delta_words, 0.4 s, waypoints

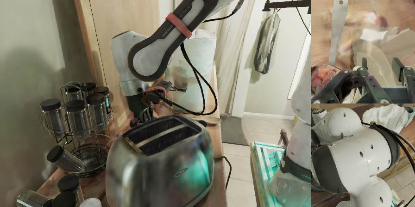R -37 398 569, 20 98 -8, -34 -1 -94, 44. Camera 426, -1 43 90, 100 2 0

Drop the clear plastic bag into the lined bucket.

R left 1 up 2 away 1 tipaway 0 open 10
